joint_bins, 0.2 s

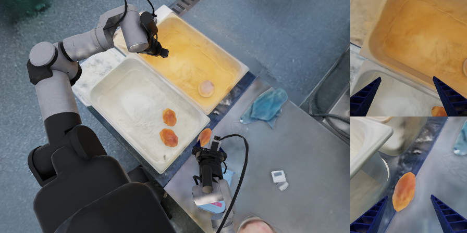R joints -45 -39 58 -112 -27 52 -54, 407 41 70, 50 57 -65, 71 -70 -6, 84. L joints -24 87 -3 -100 71 90 33, 399 501 234, 31 26 -91, 64 -77 -1, 103. Camera 202 19 958, 16 24 -96, 83 -55 0

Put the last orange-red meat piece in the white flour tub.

133 137 133 137 141 120 126 190 128 128 128 128 128 128 128 255
